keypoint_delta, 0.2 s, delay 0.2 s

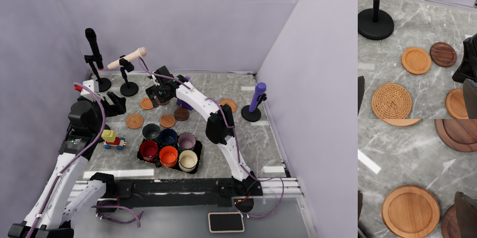R -83 734 553, -43 81 40, 75 7 66, 85. L -258 563 424, 7 18 98, 96 -27 -2, 89. Camera 858, 2 86 51, 100 -2 0

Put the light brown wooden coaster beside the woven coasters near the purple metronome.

R490544500513515464498508492 L500500500500500500500500500
